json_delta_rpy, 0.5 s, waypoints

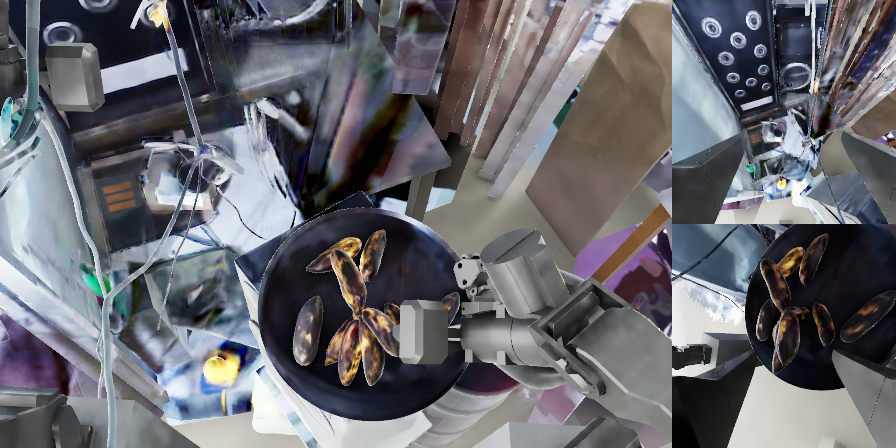R 141 -119 120, 23 60 -77, 20 -80 -57, 70. L 355 317 307, 80 3 -60, 3 -100 0, 86. Camera -81 -28 810, 46 3 -89, 6 -100 0

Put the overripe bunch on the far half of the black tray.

{"right": {"position": {"x": 19.0, "y": 42.8, "z": -46.8}, "rotation": {"roll": 0.9, "pitch": -0.6, "yaw": -0.5}, "grip": 0.55}, "left": {"position": {"x": 0.1, "y": 0.0, "z": -0.2}}}
